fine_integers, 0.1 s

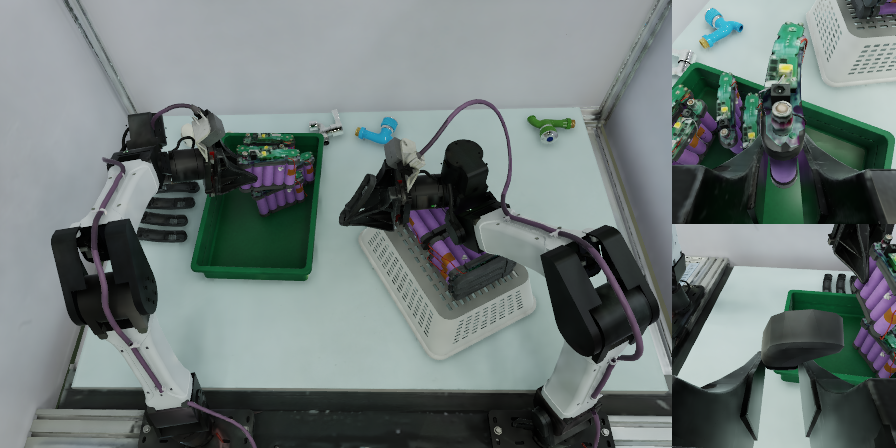R 314 23 236, -9 100 0, 100 9 1, 26. L 435 224 200, 33 -91 -25, -94 -35 2, 22. Camera -177 4 963, 54 6 -84, 2 -100 -6
31430,2254,23575,-11371,-12602,-11469,2587,43453,22355,20025,16877,-11546,12806,2152

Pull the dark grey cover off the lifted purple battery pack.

31476,2228,23428,-11584,-12416,-11336,0,43546,22452,19844,16918,-11640,12828,0
